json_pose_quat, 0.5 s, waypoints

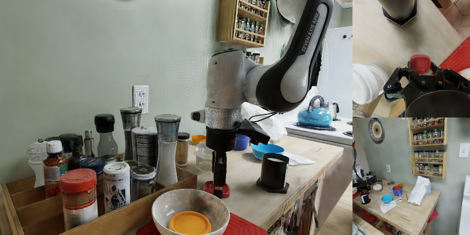R 350 351 9, 0 0 -100, -63 78 0, 69. Camera 42 780 292, 73 -66 -19, -66 -75 3
{"arm": {"position": [0.350, 0.351, 0.009], "rotation": [0.002, 0.333, -0.943, 0.002], "gripper": 0.069}}

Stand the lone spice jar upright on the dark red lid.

{"arm": {"position": [0.349, 0.350, 0.019], "rotation": [0.003, 0.334, -0.943, 0.002], "gripper": 0.082}}
